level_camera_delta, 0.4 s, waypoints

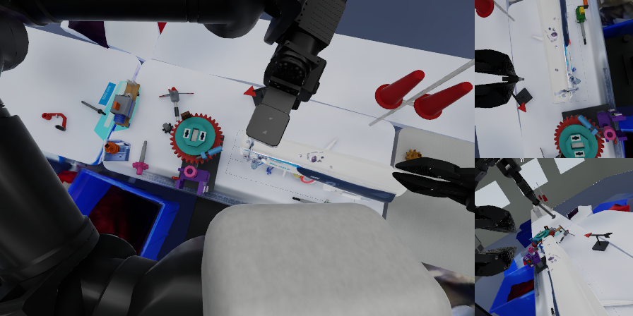R 348 487 72, -83 45 33, 20 79 -58, 22. L 99 465 219, 7 99 11, -91 2 42, 8. Camera 863, 0 98 20, 100 0 0

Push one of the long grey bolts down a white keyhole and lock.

R500500500500500500501 L333566504469476515492
